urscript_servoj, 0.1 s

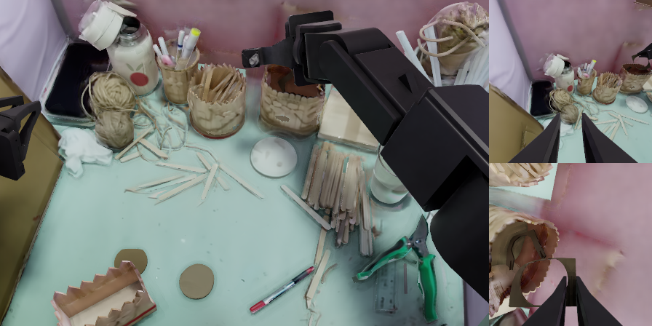R joints -69 8 75 -44 11 35 19, 695 -37 168, 68 23 -70, 65 24 72, 10. L joints 8 -12 20 117 28 -20 -62, 440 293 272, 92 -17 -35, -18 -98 0, 22. Camera 105 -44 812, 49 8 -87, 17 -99 0
servoj([-1.2000, 0.1468, 1.3060, -0.7635, 0.1884, 0.6164, 0.3265]) # right
rq_move(230) # right
servoj([0.1324, -0.2054, 0.3557, 2.0495, 0.4836, -0.3559, -1.0834]) # left
rq_move(199) # left

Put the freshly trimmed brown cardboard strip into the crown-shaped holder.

servoj([-1.1586, 0.1059, 1.3312, -0.6922, 0.2183, 0.5645, 0.2743]) # right
rq_move(255) # right
rq_move(194) # left
